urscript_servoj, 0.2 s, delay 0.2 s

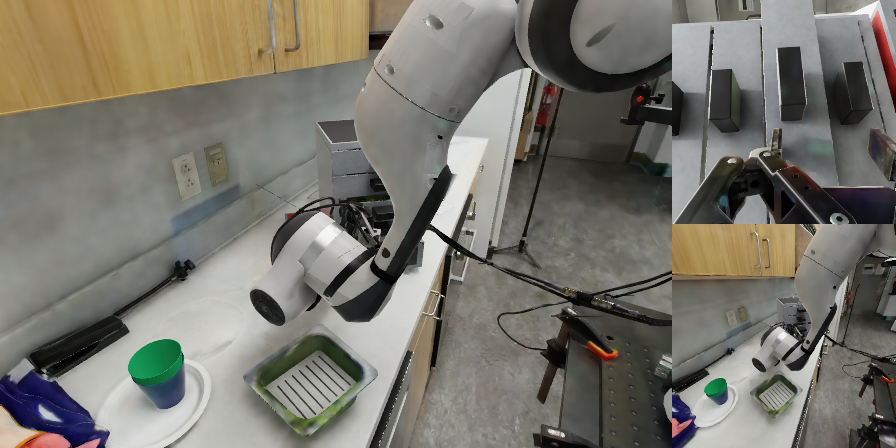R joints 23 49 -5 -100 -77 90 62, 611 -78 179, 14 -99 -5, 4 6 -100, 69. Camera 241 512 545, 53 -70 -47, -80 -59 -3
servoj([0.4041, 0.8611, -0.0929, -1.7500, -1.3391, 1.5663, 1.0849])
rq_move(57)

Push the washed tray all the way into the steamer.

servoj([0.3676, 0.8737, -0.0990, -1.7284, -1.3507, 1.6155, 1.0216])
rq_move(58)
